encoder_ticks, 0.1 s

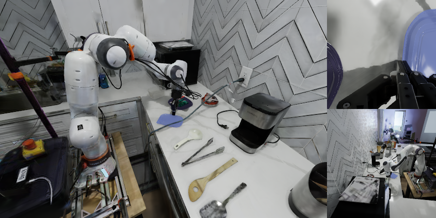R joints -1 14 14 -113 -14 108 -113, 505 70 17, -27 -26 -93, -68 -63 38, 3. Camera 115 -564 573, 36 74 -57, 89 -45 -2
2039,2205,2212,761,1892,3276,761,3

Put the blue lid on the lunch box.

2042,2214,2211,772,1893,3268,759,0
